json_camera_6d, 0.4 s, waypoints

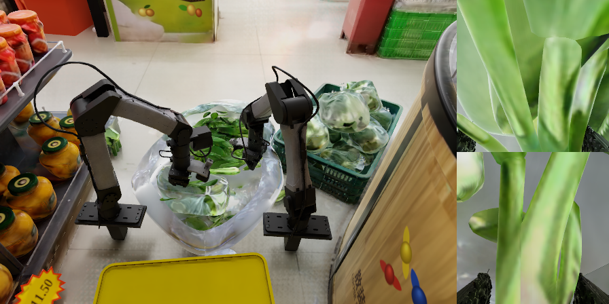R 106 49 1180, 2 77 64, 47 -57 67, 52. L -161 108 1014, -7 74 67, -12 66 -74, 61. Camera 917, 1 -74 -67
{"right": {"position": [0.106, 0.049, 1.180], "rotation": [-0.882, -0.292, 0.370, 0.471, -0.571, 0.672], "gripper": 0.052}, "left": {"position": [-0.161, 0.108, 1.014], "rotation": [0.990, 0.134, -0.048, -0.125, 0.656, -0.744], "gripper": 0.061}}

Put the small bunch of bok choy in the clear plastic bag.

{"right": {"position": [0.101, 0.045, 1.188], "rotation": [-0.886, -0.312, 0.344, 0.464, -0.584, 0.666], "gripper": 0.037}, "left": {"position": [-0.160, 0.115, 1.025], "rotation": [0.990, 0.128, -0.062, -0.133, 0.669, -0.731], "gripper": 0.072}}
